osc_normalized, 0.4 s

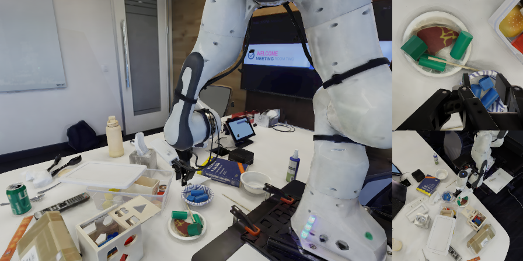R 455 111 180, 11 -3 -99, 99 -10 11, 37. Camera -97 557 635, 69 -65 -33, -68 -74 3

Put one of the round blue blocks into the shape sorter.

[0.007, -0.336, -0.086, -0.003, -0.029, -0.073, 0.15]
